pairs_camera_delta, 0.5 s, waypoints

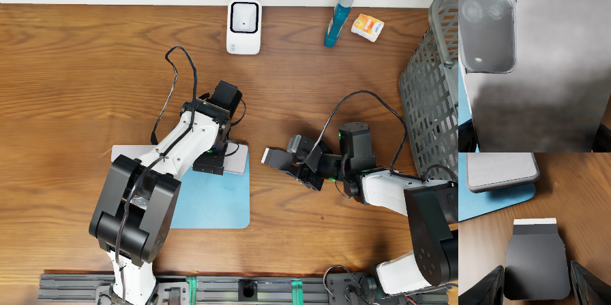R 141 22 922, -74 -10 66, 36 -90 26, 46. L -37 3 927, 1 27 96, 17 -95 26, 76. Camera 919, 0 -31 -95

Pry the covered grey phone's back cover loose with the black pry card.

R: position x=-5 y=-4 z=+6 rotation rx=-0.6 ry=+0.0 rz=-1.4 grip=-13 | L: position x=+6 y=+8 z=+13 rotation rx=-2.3 ry=-1.6 rz=-4.4 grip=-13
